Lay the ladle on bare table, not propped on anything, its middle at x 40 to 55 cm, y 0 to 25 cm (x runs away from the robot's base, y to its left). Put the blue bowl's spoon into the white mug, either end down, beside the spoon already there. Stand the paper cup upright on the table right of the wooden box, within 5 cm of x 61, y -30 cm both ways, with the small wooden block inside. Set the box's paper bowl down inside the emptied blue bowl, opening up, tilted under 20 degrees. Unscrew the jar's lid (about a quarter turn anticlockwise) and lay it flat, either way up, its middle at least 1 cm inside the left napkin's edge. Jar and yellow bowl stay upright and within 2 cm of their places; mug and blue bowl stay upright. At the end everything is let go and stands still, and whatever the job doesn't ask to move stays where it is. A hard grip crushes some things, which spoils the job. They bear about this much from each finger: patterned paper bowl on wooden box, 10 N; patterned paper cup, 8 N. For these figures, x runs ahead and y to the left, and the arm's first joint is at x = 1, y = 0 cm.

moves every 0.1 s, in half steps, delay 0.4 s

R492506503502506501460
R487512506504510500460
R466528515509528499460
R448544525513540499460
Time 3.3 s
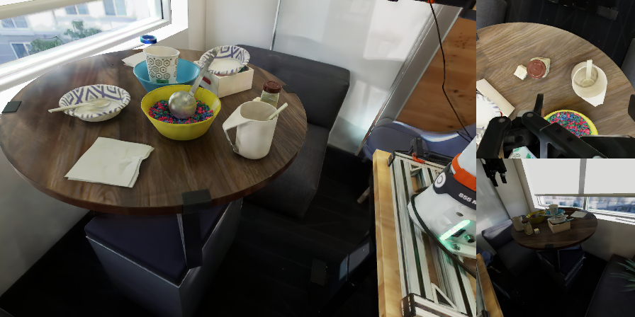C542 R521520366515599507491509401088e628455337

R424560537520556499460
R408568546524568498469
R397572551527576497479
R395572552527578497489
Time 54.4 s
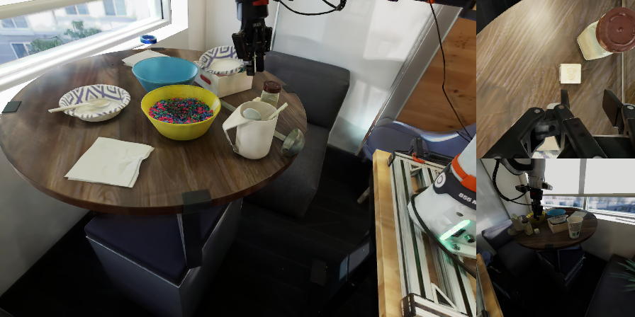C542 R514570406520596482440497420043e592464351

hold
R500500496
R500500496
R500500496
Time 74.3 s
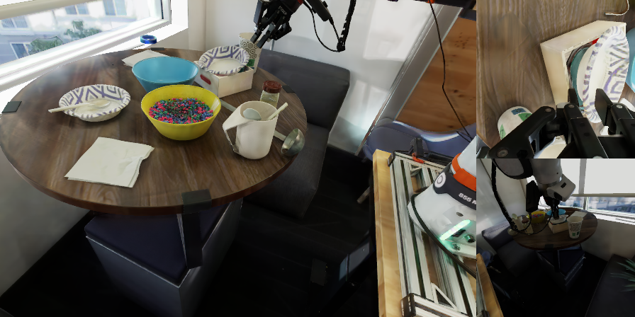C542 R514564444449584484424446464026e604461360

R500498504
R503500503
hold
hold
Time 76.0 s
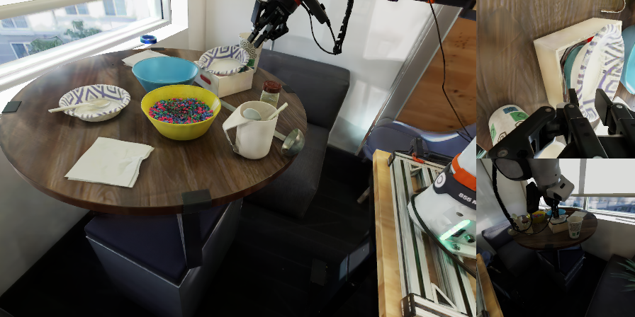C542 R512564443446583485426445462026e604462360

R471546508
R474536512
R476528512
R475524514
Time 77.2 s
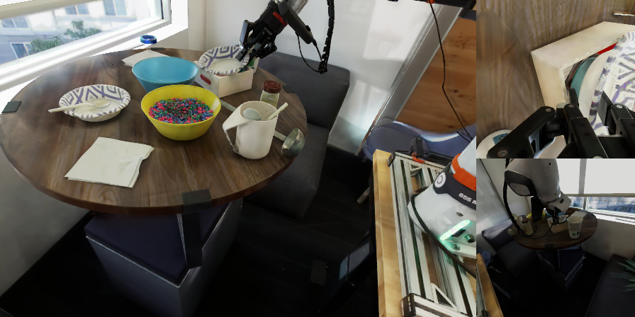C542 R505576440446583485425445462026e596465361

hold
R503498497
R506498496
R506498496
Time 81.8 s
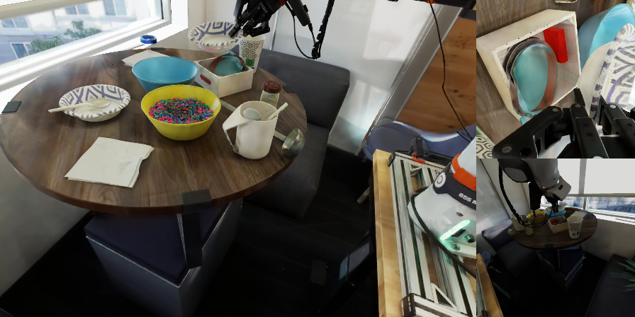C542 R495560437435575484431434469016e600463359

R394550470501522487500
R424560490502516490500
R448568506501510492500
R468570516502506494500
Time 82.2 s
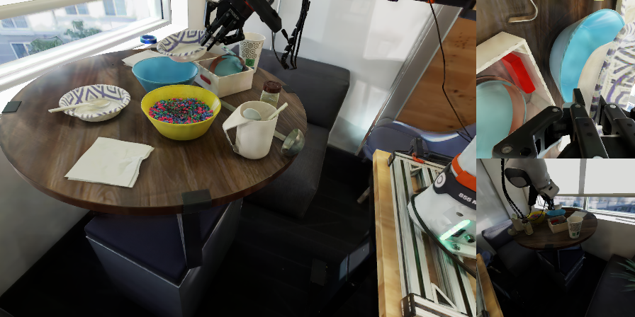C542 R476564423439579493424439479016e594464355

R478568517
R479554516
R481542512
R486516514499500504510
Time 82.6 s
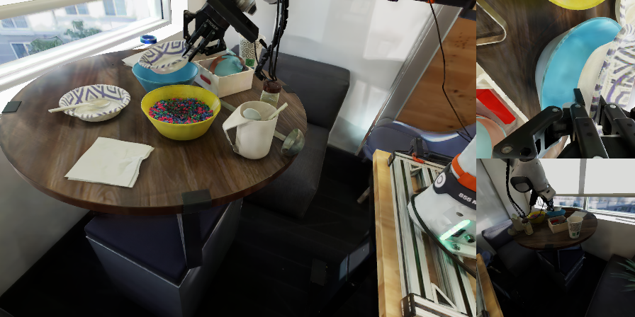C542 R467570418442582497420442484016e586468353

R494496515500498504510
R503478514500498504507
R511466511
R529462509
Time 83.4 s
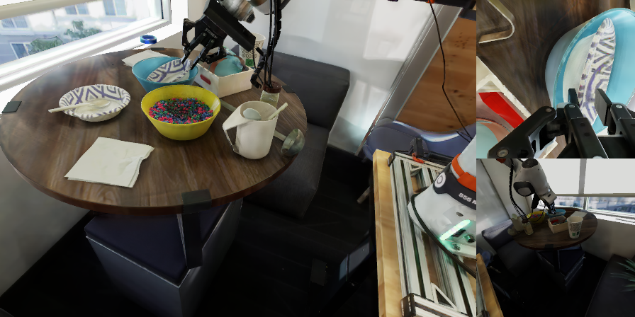C542 R467574421443582500419443487026e583470353

R487506501488466487500
R474514507489470489500
R469526514493476491500
R471542515498484493500
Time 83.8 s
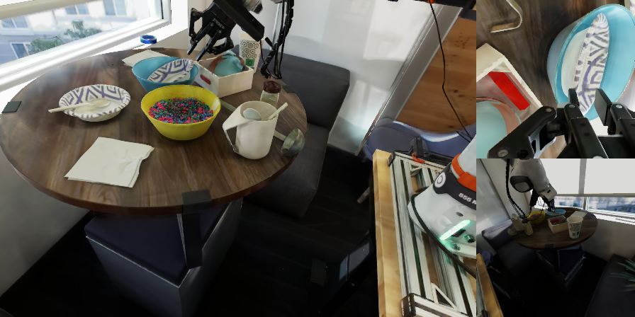C542 R472569422443582498419443485026e587467354

R475552510500488494500
R476550506500490496500
R478546502499490497500
R480532503498490499500
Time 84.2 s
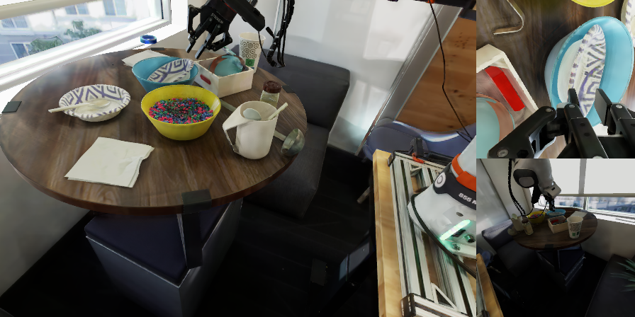C542 R470568421447584488419445480026e586469356

R480522501497492501500
R481514504497492501500
R482512502497492501500
R484512502497492501500
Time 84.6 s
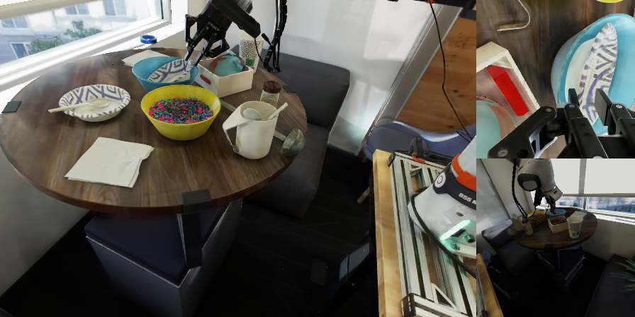C542 R469574422449585487418448478026e582471357

R485514501497492501500
R486512503497494501500
R490510505
R494504504
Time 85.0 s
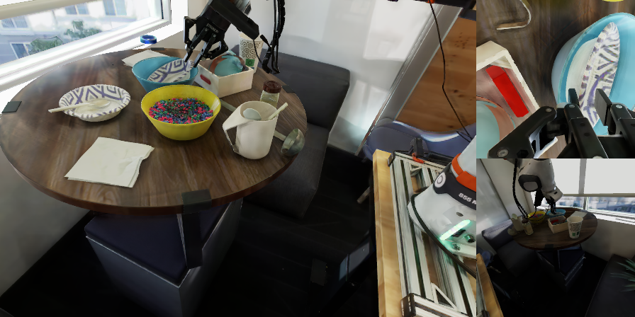C542 R469574422450586487418448477026e581472357

hold
R500496500
R503494499
R503496499
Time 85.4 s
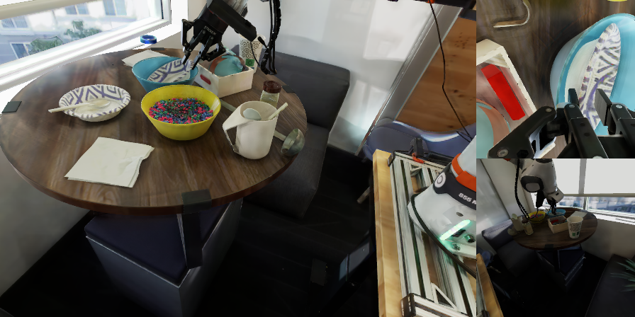C542 R467576422450585485418448475026e580474358

R503498497
R503498497
R504498495
R504498495
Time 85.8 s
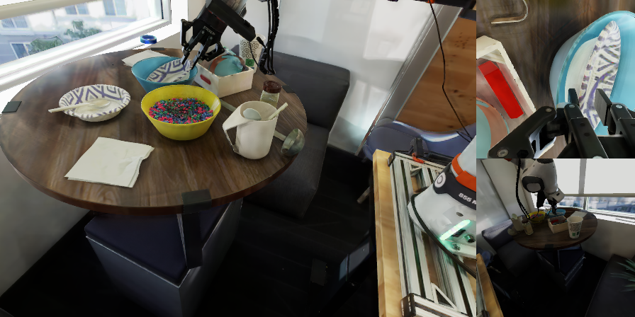C542 R467576423450585484419447475026e579475358

R504498495
R504500495
R504500495
R503500497
R505500498
R505500498
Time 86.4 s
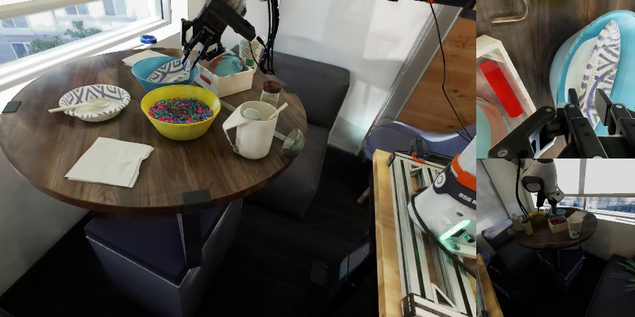C542 R467576423450585485419447475026e579474358

R503498497
R503498499
R501496498
hold
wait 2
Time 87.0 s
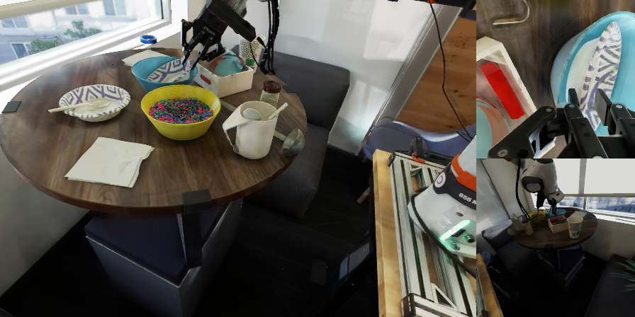C542 R467576422450585484419448475026e579474358

hold
hold
R507494503
R513488505
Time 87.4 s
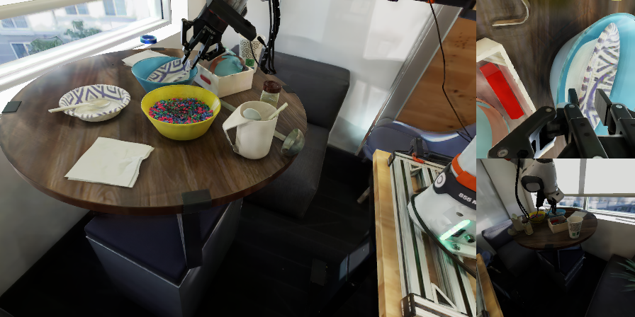C542 R467576422450585484419447475026e579474358

R522474509
R529462509
R529460507
R529464502
R522478500
R516492498
R512500496502498494500
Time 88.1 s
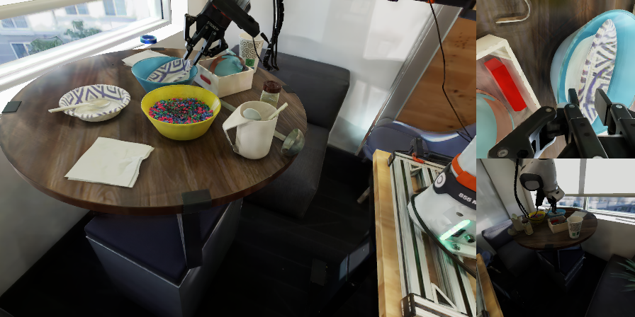C542 R469572424448584485419446476026e581472357

R510506497502498494500
R509504499502498494500
R506502502
R504500501
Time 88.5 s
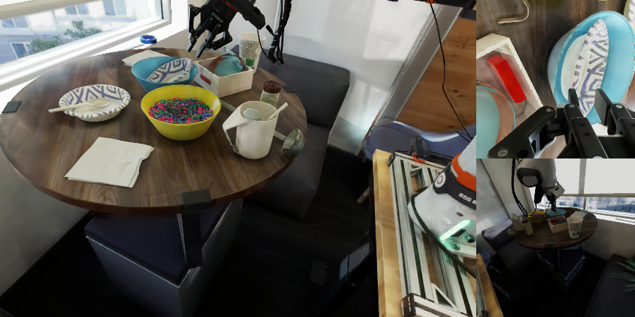C542 R471568424447584484420445477026e584470357

hold
hold
hold
hold
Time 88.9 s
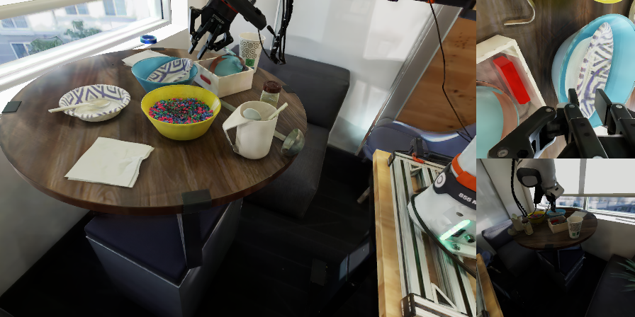C542 R472569424449585485419447475026e585470357

hold
R489498496
R480496490
R465496485
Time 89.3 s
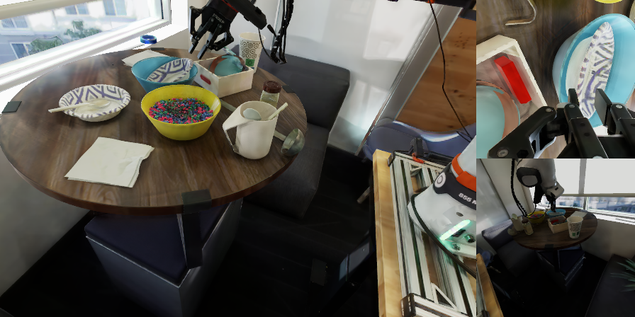C542 R472569424450585485419447476026e585470357

R454494480
R459502489
R467514498
R478526507
R482534513
R486536514
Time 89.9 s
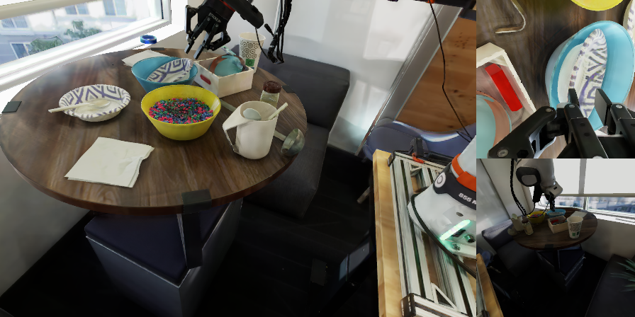C542 R469568420450585484419447476026e584470356

R488536515
R487534517
R487534517
R485532516504500506500
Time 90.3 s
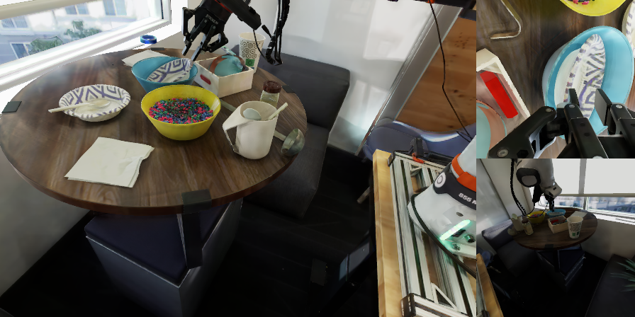C542 R469569419450585484418448476026e583470355

R484530515504500506500
R482524514503500508500
R480518514503500508500
R480514514503500508500
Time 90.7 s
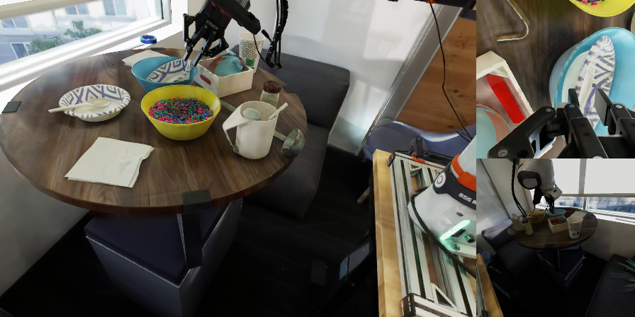C542 R469572419452586483417449476026e582471356

R480512514503500508500
R480512514503500508500
R482512513503500508500
R485510511
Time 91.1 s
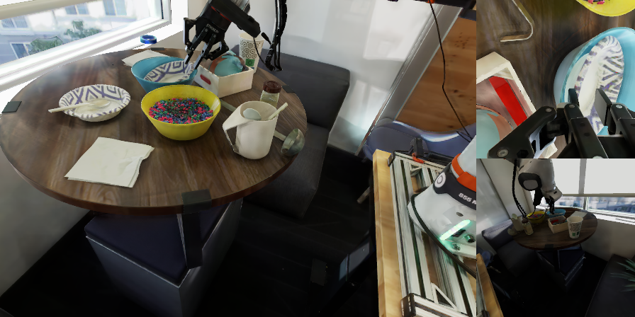C542 R470574419453587483417450476026e581472356

R488504508
R492498505
R495496502
hold
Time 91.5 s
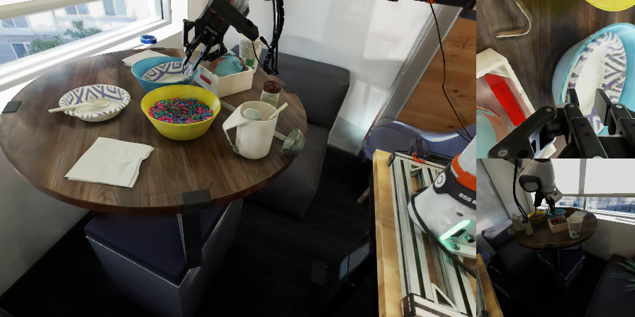C542 R468576420450585484418448476026e581473356

hold
hold
hold
hold
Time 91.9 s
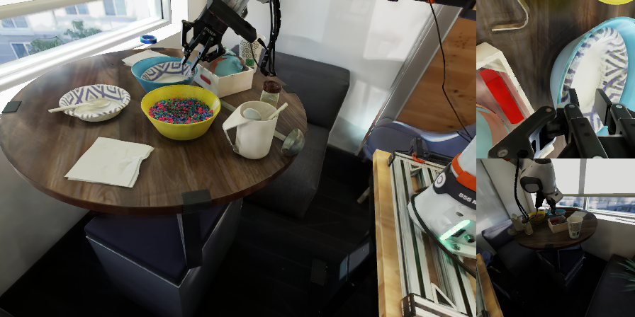C542 R467576421449585485419447475026e580473357

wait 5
R503484497
R503470497
R517446489500500496500
R533424481501500492500
R577430456502502479540
R613442434503504469540
R653462408505506459537
R675474393506508455528
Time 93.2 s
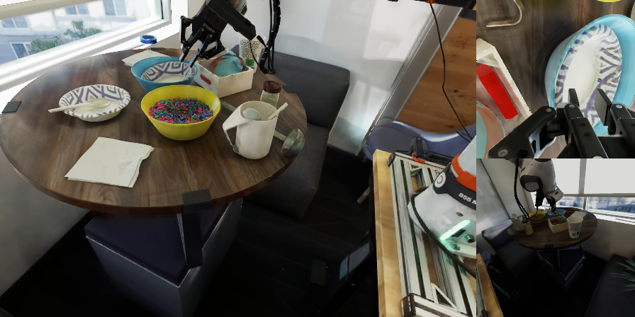C542 R466573421449585486419447475026e581472356

R690478384507510453519
R695478382506510455510
R693478385506510457500
R689480392505508459500
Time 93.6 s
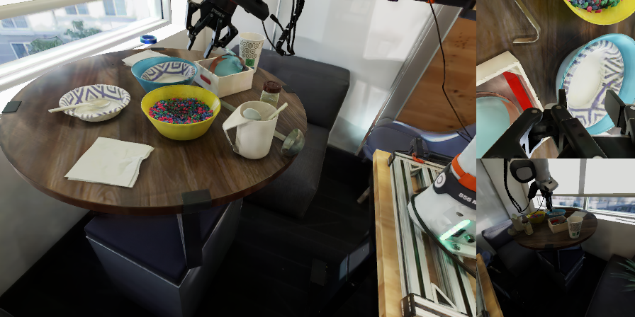C542 R477565416461591491413460473051e591466353

R664482406505508465500
R642484419505508470500
R608490441504506478500
R584494459505506482500
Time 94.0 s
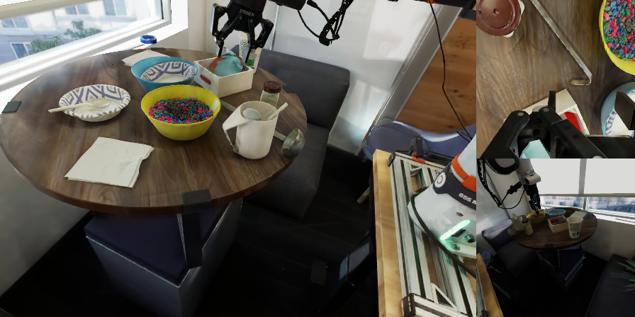C542 R500562402483598497405483475066e610458349

R559498480504504489500
R544500491505504491500
R535502498505504493500
R530502499505504493500
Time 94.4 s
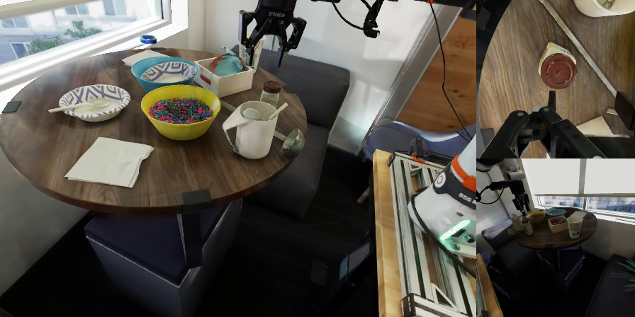C542 R517560391496600498403496477066e625455349

R529502498504502495500
R528500500504502495500
R524498498
R518498498
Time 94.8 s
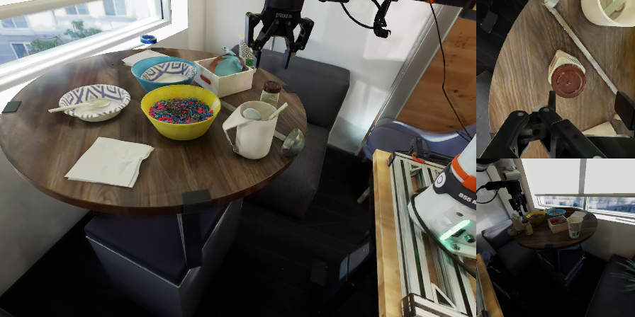C542 R520560389498600499403497477066e628455349

R510498497
hold
hold
hold
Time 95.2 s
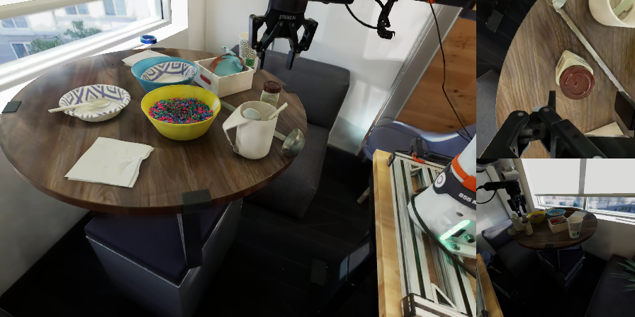C542 R522560389500600500402500478066e629455349

R497502503
R497502503
R497502503
R497502503
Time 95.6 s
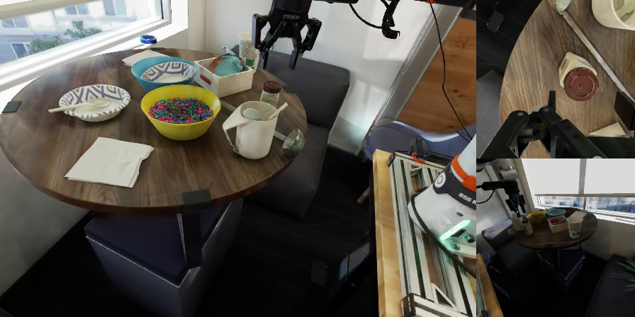C542 R524560388500600500402500478066e631455349

R497502503
R497502503
R497502503
R495518502
R495534502
R495550502
R493562502
R491556501
R491546501
R491530501
R491520501
R491512501498500506500
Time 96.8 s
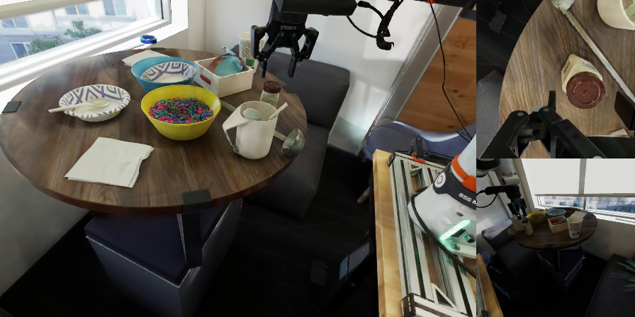C542 R524566389502600501402502478066e628455349

R492508499498500506500
R492506499496500505500
R492506499496500505500
R492506499496500505460
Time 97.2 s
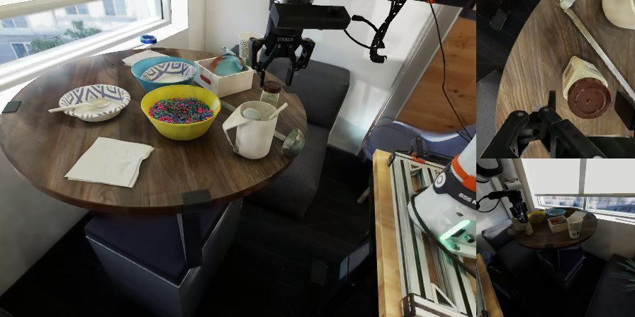C542 R524570389503600502402503478066e625455349

R492506499496500505460
R493504497496500505460
R494504498496500505460
R497502497497498503460
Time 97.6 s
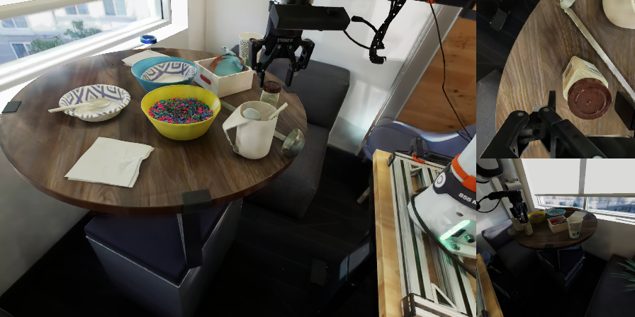C542 R524570389503600502402503478065e625455349

R500504496499498502460
R500504496499498502460
R500504494
R502504494
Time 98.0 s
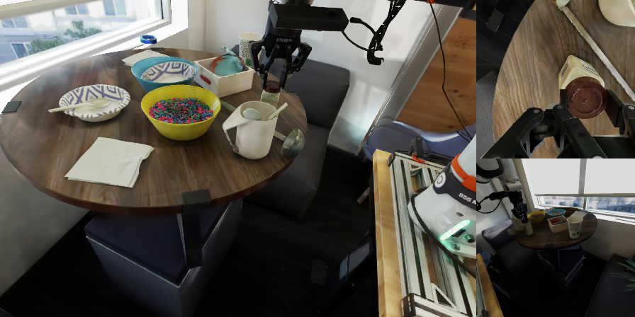C542 R523571389501600501402501479044e625455349

R502504494
R504504495
R504508495
R504512495
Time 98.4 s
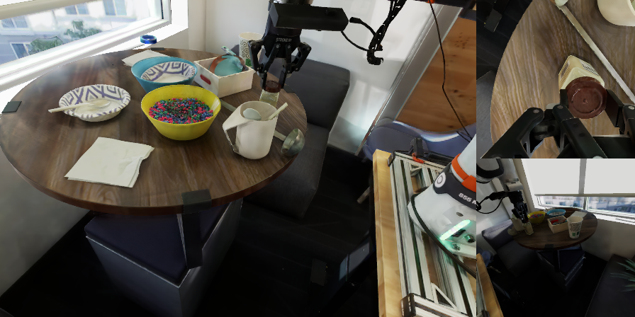C542 R523571389500600501402500478044e625455349

R504518495
R504522495
R504522495
R506522496
R506522496499492497490
R507522494499484497490
R507522494499468497490
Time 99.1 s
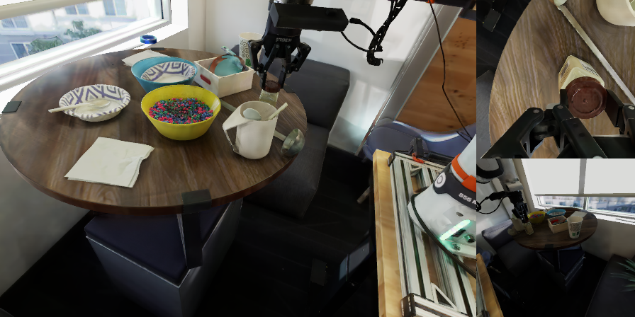C542 R522571389499600501402499478044e625455349

R506522496500456496490
R508522497500446496490
R508522497500442496490
R508522497501442496490
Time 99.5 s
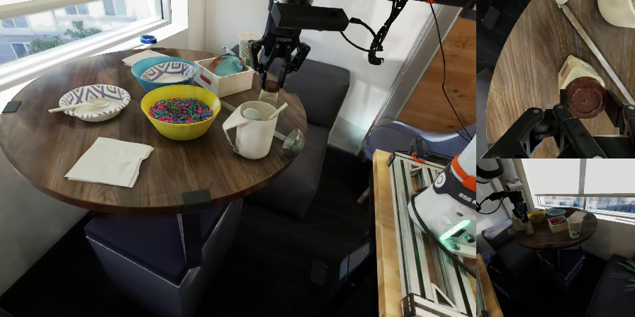C542 R522571389499600500404499473044e625455349

R508522497501442496490
R510522497501440496490
R510522497501440496490
R510522497501440496490
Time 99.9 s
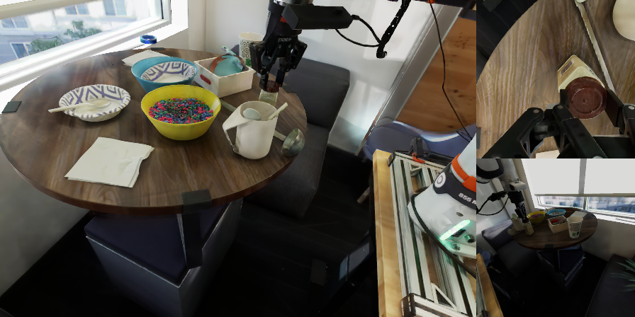C542 R522571389498600500414499449044e625455349

R510522497501440496490
R512522496502440494490
R512522496502440494490
R511522498502438494490
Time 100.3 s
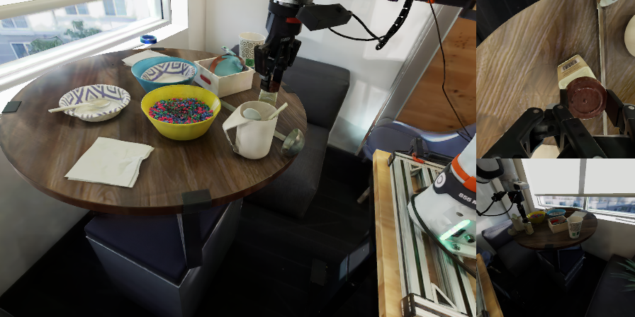C542 R522571389498600500433498426044e625456350

R511522498502438494490
R511522498502438494490
R513522499502440494490
R513522499504440495490
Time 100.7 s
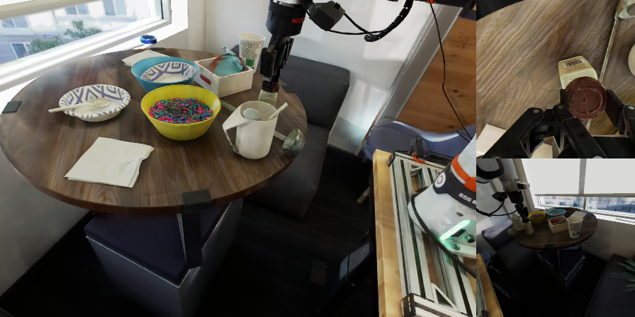C542 R522571389498600499459498409044e625456350

R513522501504440495490
R513522501504440495490
R513522501504442495490
R513522501505454493490
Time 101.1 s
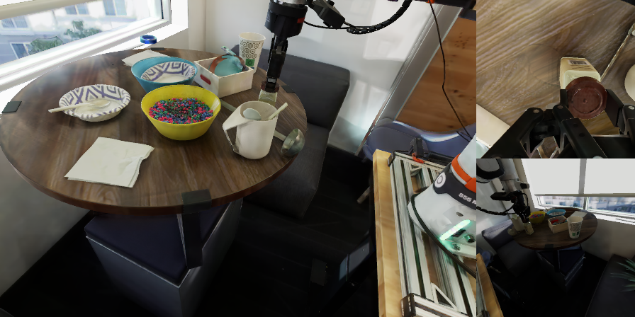C542 R522571389497600499489499401044e626456351

R515522501505464493490
R515522501505478493490
R515522501505486493490
R513510501505492493490
